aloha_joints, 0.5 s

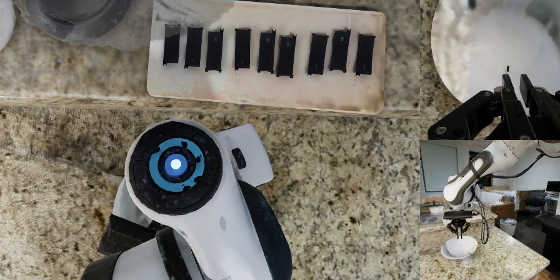R joints 14 22 10 -109 -4 131 48, 569 252 77, -3 0 -100, 36 93 -1, 16. Camera 554 222 803, 12 1 -99, 3 -100 -1
[0.253, 0.392, 0.172, -1.898, -0.066, 2.278, 0.833, 0.18]

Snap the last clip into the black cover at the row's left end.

[0.270, 0.438, 0.150, -1.941, -0.093, 2.393, 0.892, 0.18]
